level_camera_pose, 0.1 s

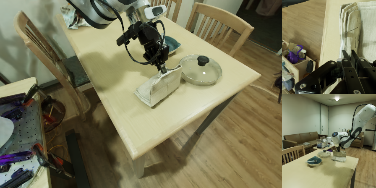R 83 356 395, 41 76 -50, -52 65 56, 9. Camera 486, 0 79 62, 100 0 0
R521589349541576450448565556009

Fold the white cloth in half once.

R516589354549564441458577548000
